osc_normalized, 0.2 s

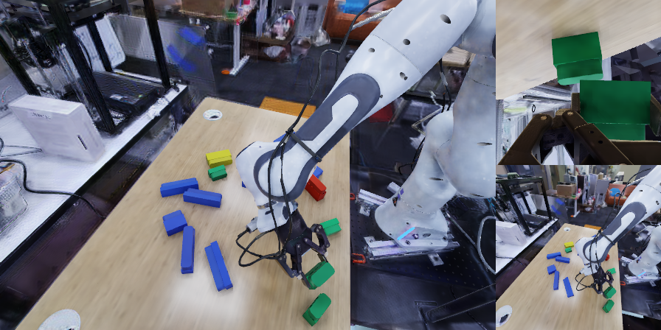R 307 272 106, -62 50 -60, -69 -71 14, 64. Camera 467 513 693, 7 -69 -72, -98 -16 5

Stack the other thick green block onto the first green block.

[-0.044, 0.060, -0.010, 0.075, 0.029, 0.034, 0.46]
